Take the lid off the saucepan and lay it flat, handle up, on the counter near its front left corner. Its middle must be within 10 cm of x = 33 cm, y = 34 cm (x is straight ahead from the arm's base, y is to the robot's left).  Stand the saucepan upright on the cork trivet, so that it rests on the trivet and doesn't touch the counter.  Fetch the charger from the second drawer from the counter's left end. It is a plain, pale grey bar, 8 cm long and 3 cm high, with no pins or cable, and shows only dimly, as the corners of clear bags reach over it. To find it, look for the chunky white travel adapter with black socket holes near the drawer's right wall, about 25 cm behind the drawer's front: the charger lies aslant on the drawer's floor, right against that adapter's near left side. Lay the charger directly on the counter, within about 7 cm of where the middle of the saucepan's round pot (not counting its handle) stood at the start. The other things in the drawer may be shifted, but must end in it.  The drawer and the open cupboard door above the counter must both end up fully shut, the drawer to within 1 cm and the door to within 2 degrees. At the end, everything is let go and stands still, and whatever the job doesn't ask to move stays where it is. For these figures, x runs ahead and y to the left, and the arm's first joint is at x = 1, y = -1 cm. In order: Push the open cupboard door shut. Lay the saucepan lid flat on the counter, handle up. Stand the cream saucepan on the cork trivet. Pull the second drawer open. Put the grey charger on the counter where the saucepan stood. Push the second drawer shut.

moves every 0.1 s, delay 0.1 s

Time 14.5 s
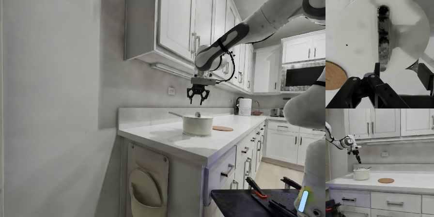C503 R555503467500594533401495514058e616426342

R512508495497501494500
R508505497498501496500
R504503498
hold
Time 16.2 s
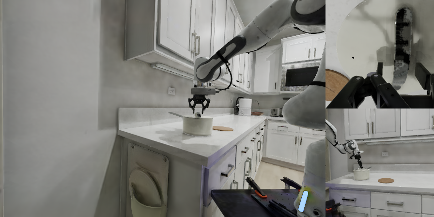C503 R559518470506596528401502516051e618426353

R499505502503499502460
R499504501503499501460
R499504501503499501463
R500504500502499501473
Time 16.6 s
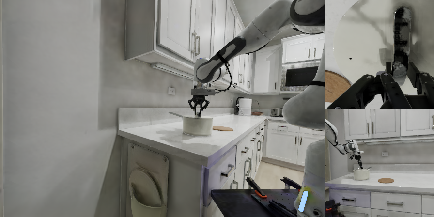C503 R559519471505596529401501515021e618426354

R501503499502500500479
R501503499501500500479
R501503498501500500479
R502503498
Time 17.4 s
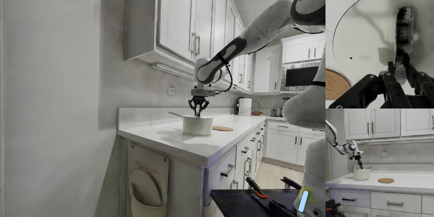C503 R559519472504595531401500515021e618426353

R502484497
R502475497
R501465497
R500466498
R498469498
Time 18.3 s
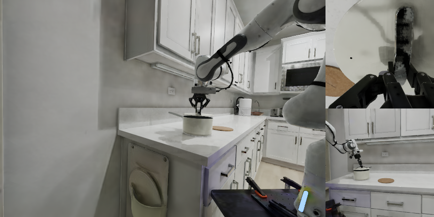C503 R560515471506595532401500517021e617426350

R497482499
R498488499
R500495499
hold
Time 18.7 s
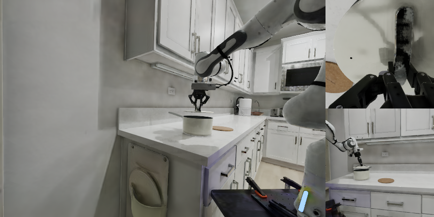C503 R559510471505595531401500515021e617426349

R501503500
R501503500
R500503500
R500503500
R500503500
R500503500
R500503500
R500502501
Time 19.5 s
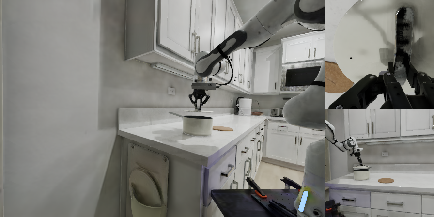C503 R559510471505595530401501515021e617426349

hold
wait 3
R497499492
R494499482
R488499465
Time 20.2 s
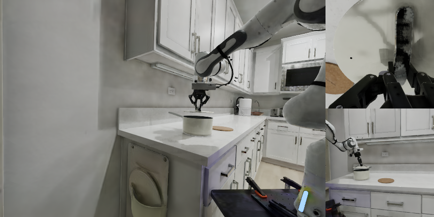C503 R558511470505595529401500515021e617426348

R486498450
R486496437
R489495430502501498490
R491494427503502498490
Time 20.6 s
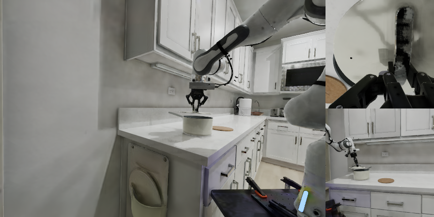C503 R550512454502596528401499512021e616427338

R493494427503503498490
R493495428503504498490
R493496429503504499490
R495502437502504499490
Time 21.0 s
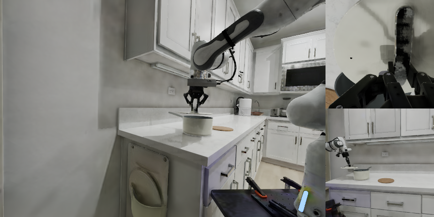C503 R543511432503596529401500511021e617431322

R496508444502504499490
R499521459502504499490
R501531471501504500490
R504543485501504500490
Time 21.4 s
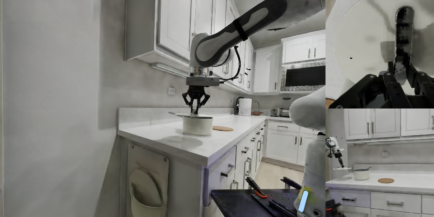C503 R540515416504596529401501512021e620434312

R504551496502504501490
R503556502502503501490
R502559504501503501490
R501556506501503501490
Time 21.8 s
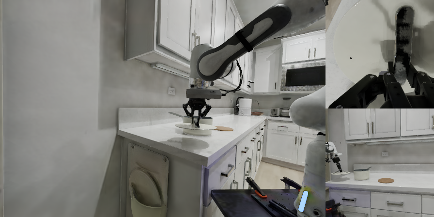C503 R541530414505595530401502512021e618435312

R500553506500503502490
R499541506500503502490
R499530505500503502490
R499519505501503502490
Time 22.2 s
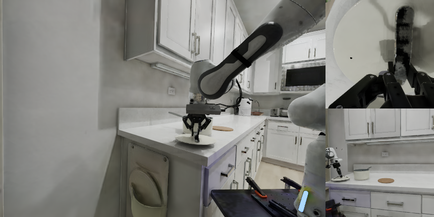C503 R541543414505595530401501513021e615433316

R499513506
R500509506
R500507506
R501505506
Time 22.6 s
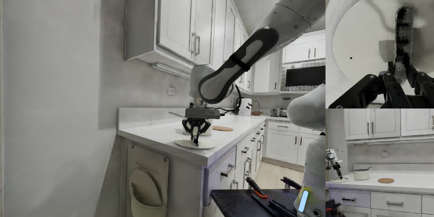C503 R540546414504595529401500513021e613433318

R501504505
R502504505
R502504505
R502504505
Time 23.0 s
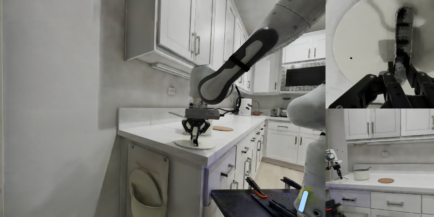C503 R540547414504595530401500514021e613433318

R502503503
R502503502
R502502500
R501502499
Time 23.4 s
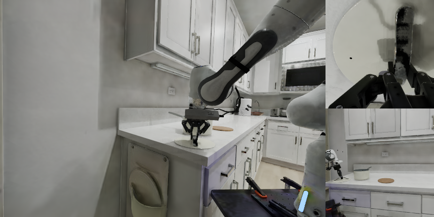C503 R540547415504595531401499515021e612433319

R501502499
R502502499
R502502499499500499525
R502502499499500499525
R502502499499500499525
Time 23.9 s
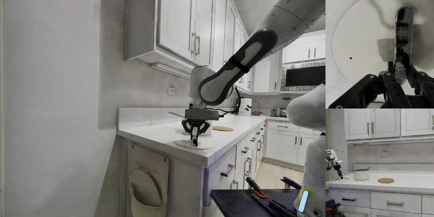C503 R541547415504595531401500515026e612433319

R500501499499500500516
R499499499500500500506
R498498500
R498498500
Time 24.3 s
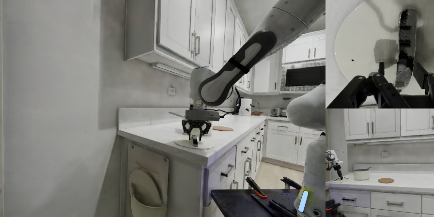C503 R541548415505595530401500515046e612432320

R498498500
R498497500
R499497501
R499497501
R499498501
R500487500
R501477500
R502458499
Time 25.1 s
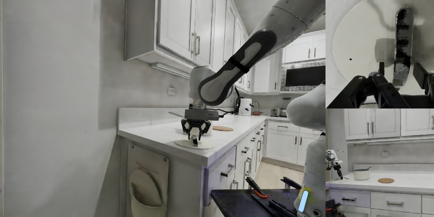C503 R540546416504595531401499515046e613433318

R503444497
R502433497
R502428499498498499500
R501436508498498498500
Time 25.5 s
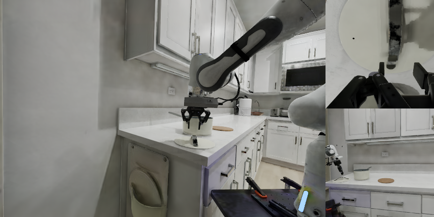C503 R540528418504594533402498518046e616434314

R501446516497498498500
R499463531497499497500
R497475544496499497500
R494490558495500497500
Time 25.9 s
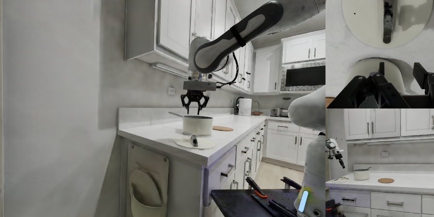C503 R540513426506593536402499519046e615434315

R489501566494500497500
R484508572493500498500
R480510575493501500500
R478513565493501501500
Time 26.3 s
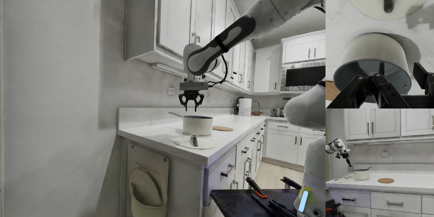C503 R541514447514592536403506521046e611430334

R477505547493501505500
R476499541493501507500e561502634
R480495525493501507500e554508605
R483503521491501505500e538516590
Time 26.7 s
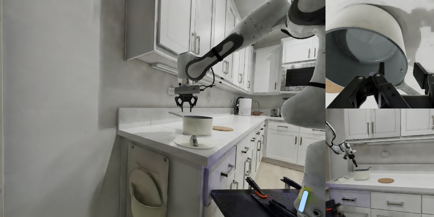C503 R537512465513592538403504523046e617427362

R486515518491500502500
R488517512492500500500
R489515506493499499500
R491511499495499498500
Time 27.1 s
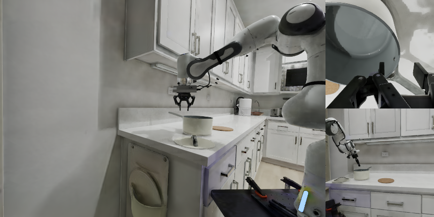C503 R536514472510593534403501524046e625430379

R493508494496499497500
R495506492496499497500
R497506491497499497500
R498506492497499497500
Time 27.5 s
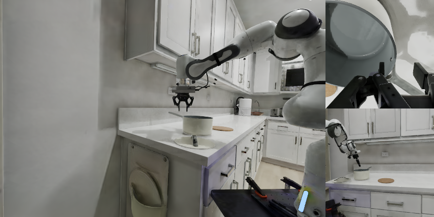C503 R534514473510594533403501524046e626432383

R498507492497499497500
R497506493497499498500
R498504495
R499502498
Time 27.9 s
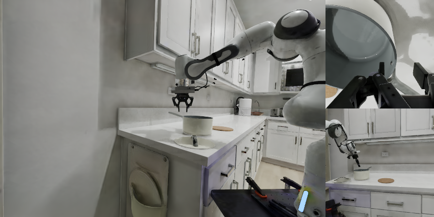C503 R534516471512594531403504524046e625432384

hold
hold
hold
hold
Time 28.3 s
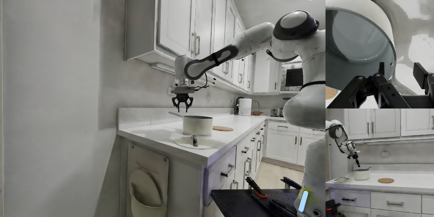C503 R534516471512595530403504524046e625433385

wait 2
R503514504
R505527510
R505531511
R504539513
R500541513
R498533510502499502500
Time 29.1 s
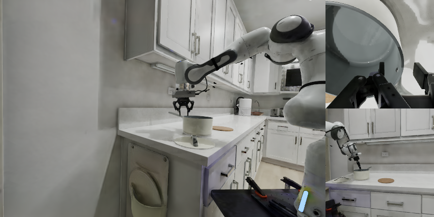C503 R537525474514595528403507523046e625435389

R496527508502500503500
R496521507503500503500
R496514505503500503500
R496509503503500502500
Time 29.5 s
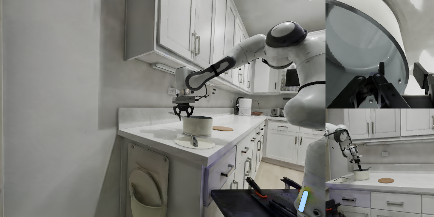C503 R537531476514595528403507523046e626437393

R496505502503501502460
R496503502504501502460
R496503502503501503460
R497502502503500503468
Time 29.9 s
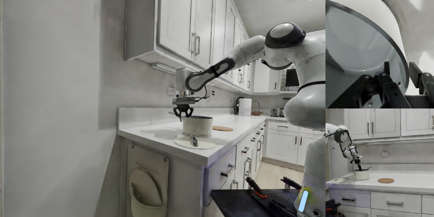C503 R537533476513595528403507523027e626438394

R498503501503500502478e498497494
R500502501502500501488
R502501500502500500495
R502501499501500500495
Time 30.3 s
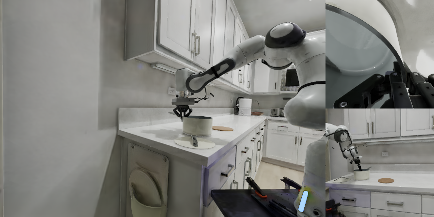C503 R536533477511595530403504523005e625438394

R502501499501500500495
R502501499
R502501499
R502501499
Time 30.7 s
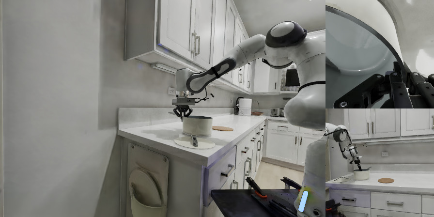C503 R536533477511594531403503523005e625437393

R502501499
R502492499499500498495
R502483499498500497495
R502474499498500496495
R502465499498500496495
R501465500498500496495
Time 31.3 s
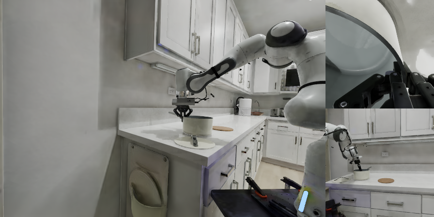C503 R537533476512595530403505524005e625437392

R499466501499499497495
R498468502500499497495
R498470502500498497495
R498470503500498497495
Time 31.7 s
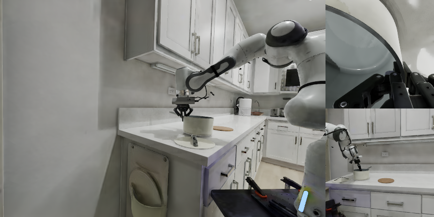C503 R537532476513595529403505525005e625437392

R498469503500498497495
R499472503
R501479503
R503489502
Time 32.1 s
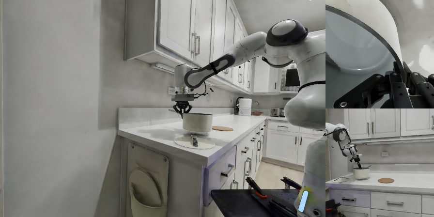C503 R535525477514595530403507523005e624436391

R504498501
R503503500
R502505500
R501504501
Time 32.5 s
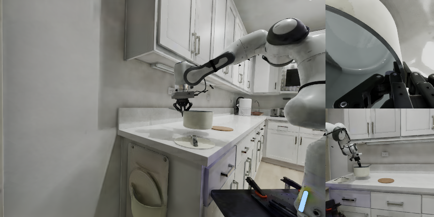C503 R536523477515594530403508523005e624436390

R501504501
R501504501
R510504508
R519503515
R529502524
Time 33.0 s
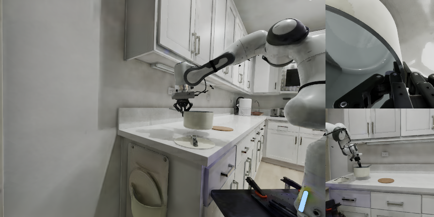C503 R538524478516594529403509524005e625436391

R535501529
R535500530
R534500530502499502495
R533500529502499502495
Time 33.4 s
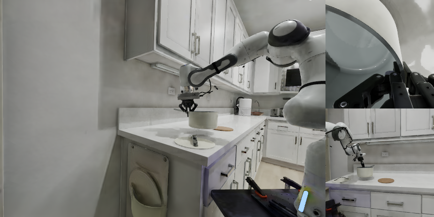C503 R550524487517595528403510524005e629436391

R531499527502499502495
R532499528502499502495e507495492
R532499529503499502495e506496493
R532497529503499502495
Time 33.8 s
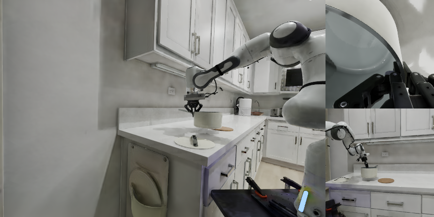C503 R560525494516595527403510524005e632436392

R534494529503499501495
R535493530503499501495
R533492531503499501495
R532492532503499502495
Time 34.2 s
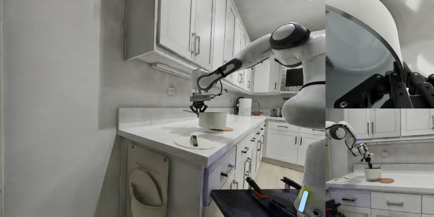C503 R572526502516595527403510524005e635436392

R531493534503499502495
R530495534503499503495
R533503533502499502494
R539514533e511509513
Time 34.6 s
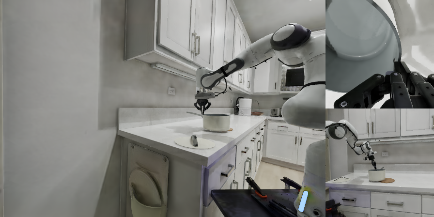C503 R582520511517594530403510524002e637437392

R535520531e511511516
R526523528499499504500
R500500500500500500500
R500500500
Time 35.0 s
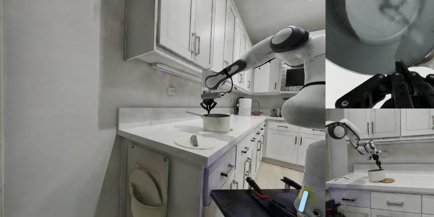C503 R596519519519593530404512524000e639437393

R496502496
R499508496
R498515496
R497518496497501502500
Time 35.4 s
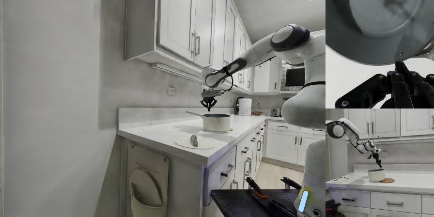C503 R596514519521592533404513524000e638436392

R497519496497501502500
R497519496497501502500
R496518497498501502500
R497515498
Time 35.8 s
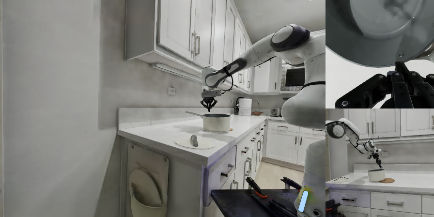C503 R596516518521593531404513524000e639437392

R497510499
R497504501
R497500501
R497498502
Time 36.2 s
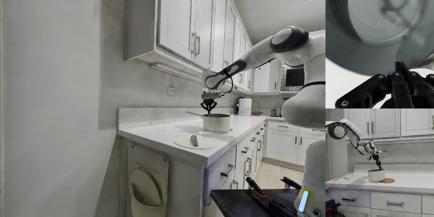C503 R596519518520594529404513524000e639437393

R498498502
R500498502
R501499501
hold
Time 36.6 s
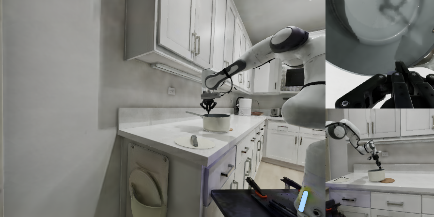C503 R595519518519593530404512525000e639437393

hold
hold
hold
R498496495500499499514
R494492491500499499506
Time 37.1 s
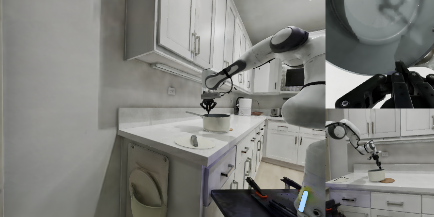C503 R595519518519593530404512525002e639437393

R486488483500499500513
R480485475499499500505
R474488467498499501520
R472492462498498501512
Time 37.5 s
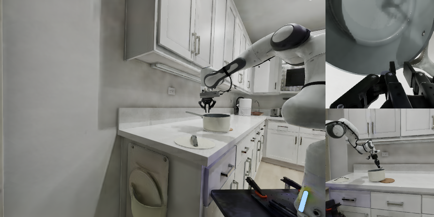C503 R589516514518593531403511523019e637435390

R473496461497498501520
R476498462497498501511
R482499469498499501515
R487500475498499501506
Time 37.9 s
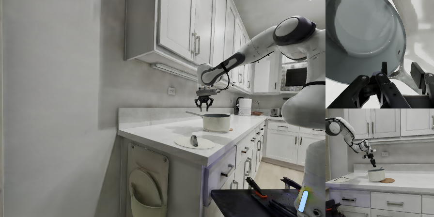C503 R580515504517594529403511521040e633432384

R492500483499499501506
R495500488
R498500493
R500500495
